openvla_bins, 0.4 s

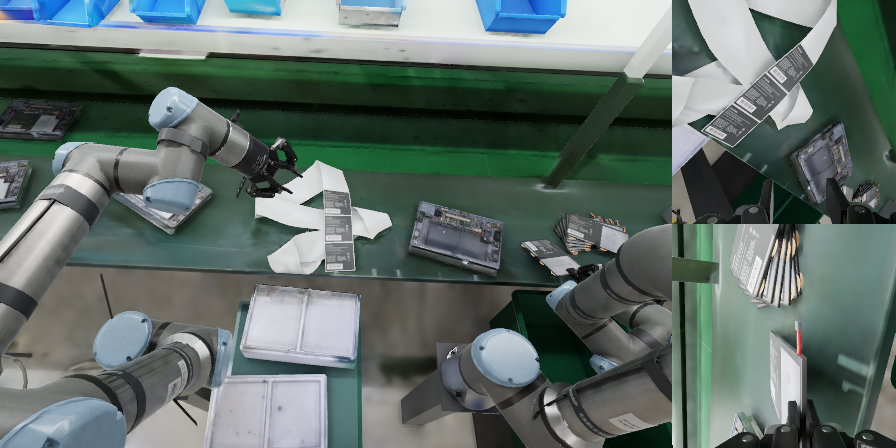R 635 131 1002, -14 -32 94, 7 94 34, 8. L -98 -94 841, 55 29 78, 55 -83 -7, 39. Camera 975, 3 -54 -84

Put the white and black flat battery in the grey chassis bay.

110 94 99 129 122 120 0 191 147 147 117 135 108 89
